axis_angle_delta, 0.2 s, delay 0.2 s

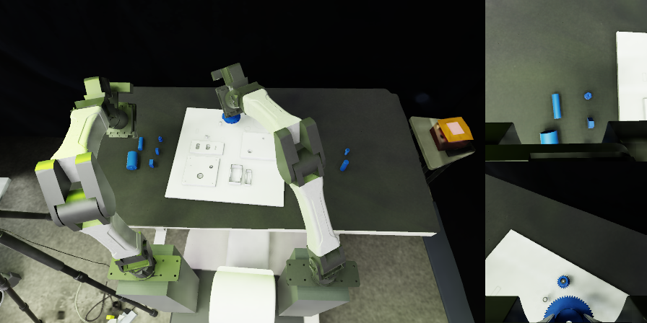R 513 28 85, 61 31 -73, 45 -89 -1, 29. L 371 336 128, 55 1 -83, 1 -100 0, 28. Camera -172 -42 878, 52 3 -85, 3 -100 -1

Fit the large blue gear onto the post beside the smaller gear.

right position: 0.4 3.5 -1.0; rotation: -0.11 0.01 0.99 3.7; gripper: 0.0
left position: 0.0 0.0 0.0; rotation: 0.33 0.85 -0.41 0.1; gripper: 2.8
